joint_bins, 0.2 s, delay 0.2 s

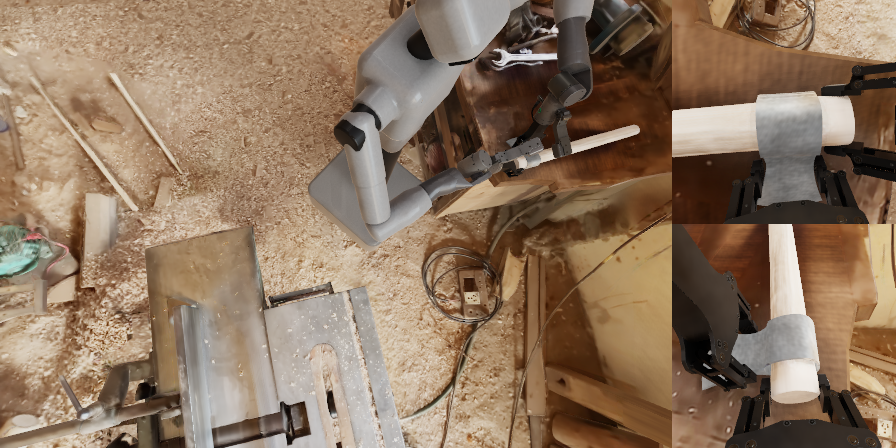R joints 39 18 -71 -104 54 40 -20, 390 177 55, 45 72 -53, 85 -53 0, 42. L joints 66 114 -53 -115 -119 55 24, 376 240 50, 19 -14 -97, -53 -85 2, 50. Camera 223 -562 1079, -15 17 -97, 75 66 0

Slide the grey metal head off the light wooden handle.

128 130 128 126 128 128 128 0 128 128 128 130 130 129 124 56
